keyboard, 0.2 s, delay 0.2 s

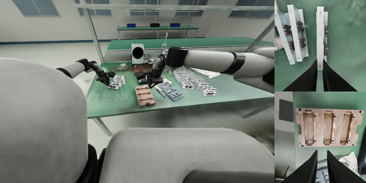R 84 329 369, -17 98 7, -22 -11 97, 17. L -249 432 504, 26 96 -6, -22 0 -98, 9. Base. Camera 475, 0 72 70, 100 0 0

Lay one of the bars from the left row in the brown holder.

R> a7 w2 i5 q1 j2 z3 L> d21 r8 s10 k4 q4 x9
